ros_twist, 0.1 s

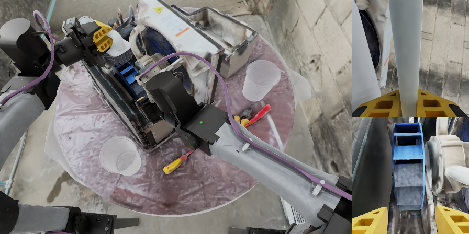R 345 97 244, 62 58 -54, 68 -73 0, 43. L 455 200 361, 66 -75 -3, 18 12 98, 8. Camera 49 -21 736, 43 8 -90, 8 -100 -5

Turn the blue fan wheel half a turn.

right_twist: {linear: {x: 0.000, y: 0.000, z: 0.000}, angular: {x: 0.00, y: 0.00, z: 0.00}}
right_gripper: {position: 0.042}
left_twist: {linear: {x: 0.003, y: -0.001, z: 0.001}, angular: {x: 0.00, y: 0.00, z: 0.00}}
left_gripper: {position: 0.000}
